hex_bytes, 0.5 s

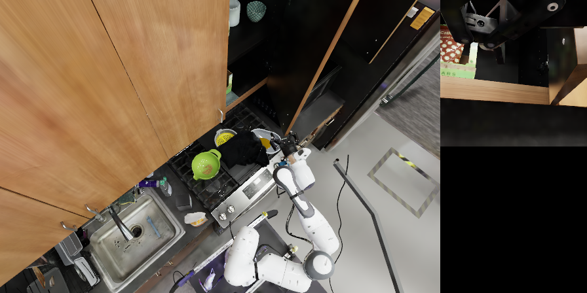R 321 1162 662, -32 6 95, 95 -2 32, 89. Camera 1817, 0 90 44, 100 0 0

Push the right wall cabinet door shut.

8135558A59087867D7000
